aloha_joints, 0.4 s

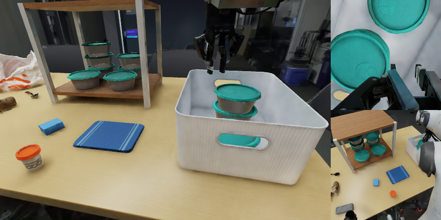R joints 9 25 -24 -87 9 111 -64, 668 -130 207, 1 -2 -100, -74 67 -2, 34. Camera 174 -316 338, 71 54 -46, 59 -80 -2
[0.160, 0.429, -0.424, -1.515, 0.163, 1.933, -1.121, 0.39]

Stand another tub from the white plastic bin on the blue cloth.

[0.110, 0.594, -0.389, -1.398, 0.232, 1.956, -1.181, 0.38]
